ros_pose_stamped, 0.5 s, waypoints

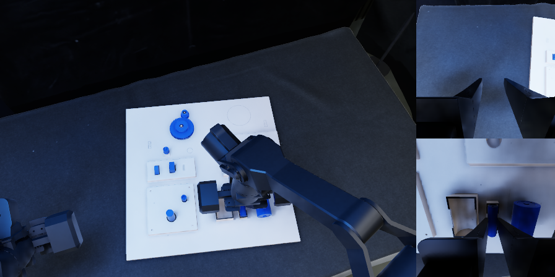R 324 -122 33, -1 0 -100, -20 -98 0, 10. L 362 267 157, 56 0 -83, 0 -100 0, 32. Camera 150 11 771, 42 -14 -90, -30 -95 0
right_pose: {position: {x: 0.3239, y: -0.1216, z: 0.0335}, orientation: {x: 0.995, y: -0.102, z: -0.005, w: 0.000}}
right_gripper: {position: 0.0102}
left_pose: {position: {x: 0.3619, y: 0.2671, z: 0.1570}, orientation: {x: 0.956, y: -0.001, z: 0.295, w: 0.000}}
left_gripper: {position: 0.0317}

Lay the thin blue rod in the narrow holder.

right_pose: {position: {x: 0.3242, y: -0.1215, z: 0.0286}, orientation: {x: 0.995, y: -0.100, z: -0.005, w: 0.001}}
right_gripper: {position: 0.0051}
left_pose: {position: {x: 0.3618, y: 0.2671, z: 0.1569}, orientation: {x: 0.955, y: -0.002, z: 0.295, w: 0.000}}
